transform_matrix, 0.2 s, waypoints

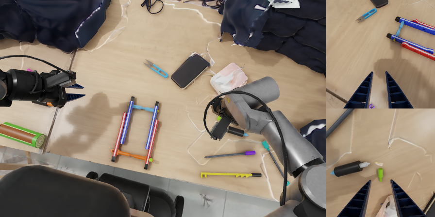R 408 -292 62, 0 0 -100, 28 96 0, 39. L 347 223 122, 32 -56 -77, -87 -49 0, 25. Camera 189 -120 911, 21 6 -98, 26 -97 0
right matrix: -0.959 0.285 0.001 0.408 0.285 0.959 0.002 -0.292 0.000 0.002 -1.000 0.062; gripper: 0.039
left matrix: 0.378 -0.869 0.320 0.347 -0.668 -0.495 -0.556 0.223 0.641 -0.003 -0.767 0.122; gripper: 0.025

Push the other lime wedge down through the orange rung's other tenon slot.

right matrix: -0.958 0.285 0.001 0.408 0.285 0.958 0.001 -0.293 0.000 0.001 -1.000 0.050; gripper: 0.030
left matrix: 0.383 -0.866 0.320 0.348 -0.664 -0.499 -0.557 0.223 0.643 0.001 -0.766 0.122
